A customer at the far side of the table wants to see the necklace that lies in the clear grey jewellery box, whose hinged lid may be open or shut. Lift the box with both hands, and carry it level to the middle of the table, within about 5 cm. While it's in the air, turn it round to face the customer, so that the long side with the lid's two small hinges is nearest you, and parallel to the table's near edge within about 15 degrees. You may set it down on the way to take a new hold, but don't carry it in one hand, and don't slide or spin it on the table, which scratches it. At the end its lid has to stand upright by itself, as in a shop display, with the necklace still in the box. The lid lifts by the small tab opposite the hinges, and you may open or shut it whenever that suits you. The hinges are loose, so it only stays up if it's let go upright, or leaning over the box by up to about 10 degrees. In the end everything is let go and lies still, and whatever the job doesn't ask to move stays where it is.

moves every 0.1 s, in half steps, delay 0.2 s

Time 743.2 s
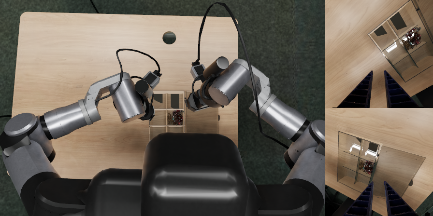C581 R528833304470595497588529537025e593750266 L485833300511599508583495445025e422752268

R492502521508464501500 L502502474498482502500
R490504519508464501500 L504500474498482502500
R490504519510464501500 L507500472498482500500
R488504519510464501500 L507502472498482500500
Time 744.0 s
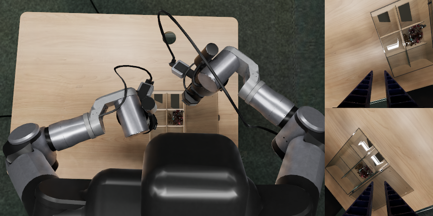C581 R524834313470595494555522580025e584747274 L486833290506600508595497470025e423757262

R485504515508464501500 L515502473498480500500
R483504514508464501500 L516504475498482500500
R483504512510468501500 L514504477498482502500
R489504505506480501500 L509502485500490502500
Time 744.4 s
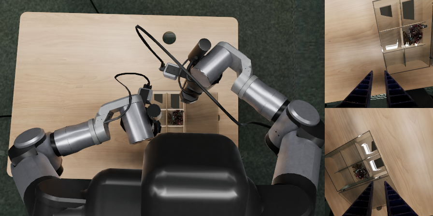C581 R520834316471595492531517594025e580746277 L488834285503600507599498484025e426759260

R491504505504484500500 L509502487500492500500
R491504507504480500500 L509502487498488500500e503496508
R489504507504480500500 L509502485498490500500e503494512
R493504505504486500500 L507500495502494502500
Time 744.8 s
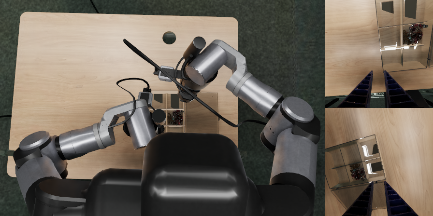C581 R517834317471595492515513598025e577745278 L490834281502600506600498493025e428761259

R494502503504486500500 L507500493500494500500
R494502503504484500500 L511500493500492500500
R491502505504484500500 L509502491500490500500
R494504503504488500500 L507502491498494500500e503494512
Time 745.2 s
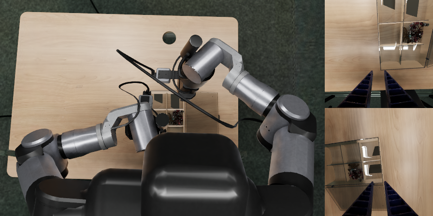C581 R516834318472596491504510599025e574744279 L491834281501600507600500498025e429760260

R496502502 L503502494e499490516
L499500506
hold
hold
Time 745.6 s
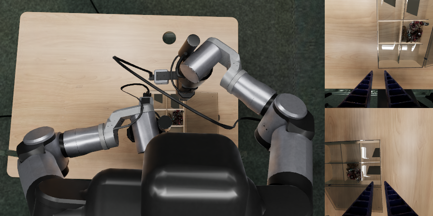C581 R515835319472596491499509600025e573744280 L492834279500600506600500501025e430760261

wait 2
R502510500 L502508500
R502520500 L502516500
R504536498 L500532500
R506550497 L500546498
R506550497498504498500 L498548496
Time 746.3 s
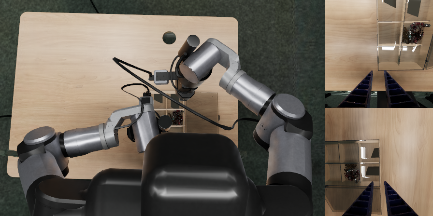C581 R515838320472596492498508600025e571745279 L492838280501600507600499501025e430761260

R506546497 L498544496
R504534496 L498534496
R506528497 L499524494
R502514496498500500475 L500512496500502500475
